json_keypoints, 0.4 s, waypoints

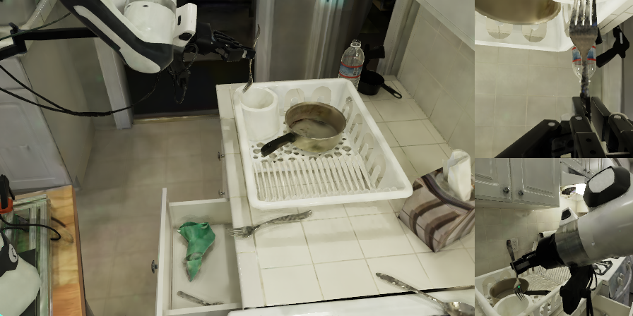R 623 313 246, 91 -6 -40, 5 100 -5, 9. Camera 298 -494 706, 25 69 -68, 94 -34 0
{"arm": {"points": [512.9, 320.3, 294.2, 622.0, 298.2, 247.1, 623.4, 327.1, 245.7]}}

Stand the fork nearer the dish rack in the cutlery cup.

{"arm": {"points": [530.1, 332.8, 203.4, 641.2, 312.2, 161.9, 642.8, 332.1, 161.0]}}
